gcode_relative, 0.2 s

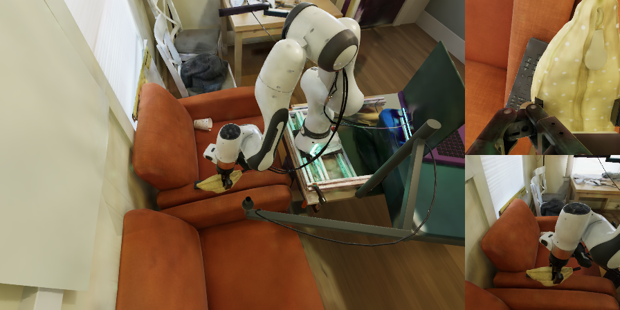R 451 164 321, 12 3 -99, -23 97 0, 63. Camera 470 644 1278, -7 -54 -84, -99 14 0

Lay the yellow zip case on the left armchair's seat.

G91 G1 X-2.7 Y57.6 Z1.8 A0.2 B0.1 C4.5 S22.8
